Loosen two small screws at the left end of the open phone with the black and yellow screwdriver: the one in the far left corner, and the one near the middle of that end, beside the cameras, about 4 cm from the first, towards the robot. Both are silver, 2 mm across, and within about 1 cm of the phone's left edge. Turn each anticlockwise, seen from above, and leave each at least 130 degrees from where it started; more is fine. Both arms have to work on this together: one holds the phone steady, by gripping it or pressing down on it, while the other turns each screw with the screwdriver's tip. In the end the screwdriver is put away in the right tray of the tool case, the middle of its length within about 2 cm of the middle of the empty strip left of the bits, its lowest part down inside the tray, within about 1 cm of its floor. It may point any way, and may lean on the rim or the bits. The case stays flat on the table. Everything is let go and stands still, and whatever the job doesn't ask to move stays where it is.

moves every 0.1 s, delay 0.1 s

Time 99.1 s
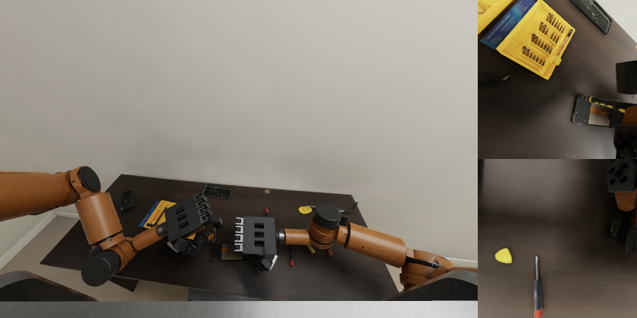C541 R501683313489599508577514438023e627632281 L472660323541591504549474583000e370600334 E500541

L499501499499488500500
L499501499499489500500
L499501499499489500500
L499501498499489501500
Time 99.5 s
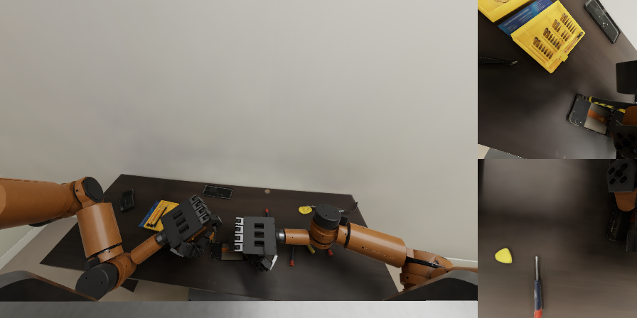C541 R501683313489599508577514438023e627632281 L472660324540591511533475591000e373607329 E500541

L499501498499488500500e515515487
L499501498499489500500e516515486
L499501498500489500500
L499501499500488500500
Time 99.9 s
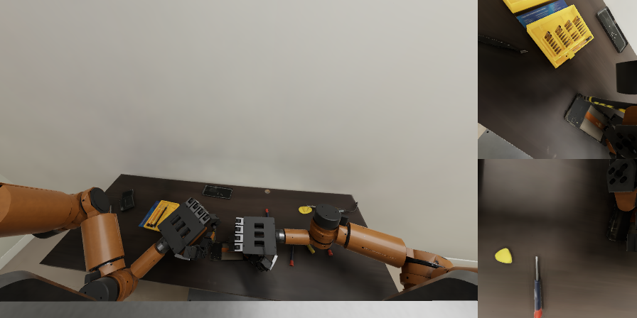C541 R501683313489599508577514438023e627632281 L471660324537591518516475595000e378614323 E500541

L499501499499488500500
L499501498499489500500
L499501498499489501500
L500501498499489500500
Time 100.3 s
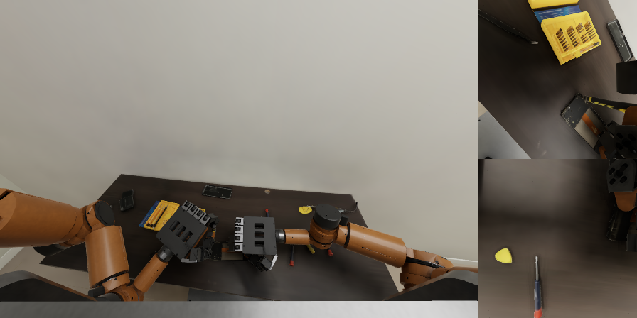C541 R501683313489599508577514438023e627632281 L470660324533591525498475597000e383620315 E500541

L499501499500489500500e507516476
L499501499500489500500e506515476
L498502499499490500500
L499501499499492500500
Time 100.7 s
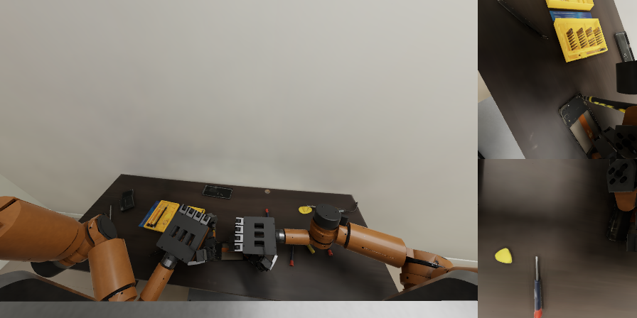C541 R501683313489599508577514438023e627632281 L470660324529591530481475595000e387626306 E500541

L499501499499495500500
L499501499500497500500
Le496505493
Le495504496
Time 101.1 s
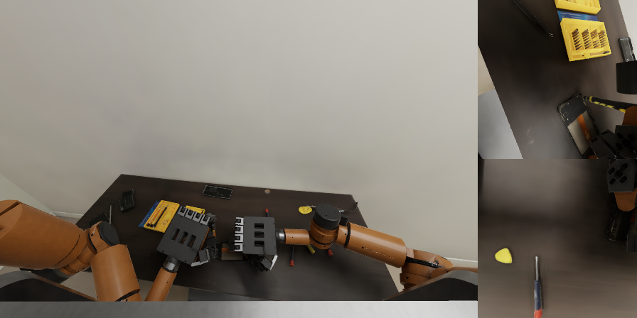C541 R501683313489599508577514438023e627632281 L469660324527591532474475593000e389628302 E500541

hold
hold
hold
L500499500
L500498500
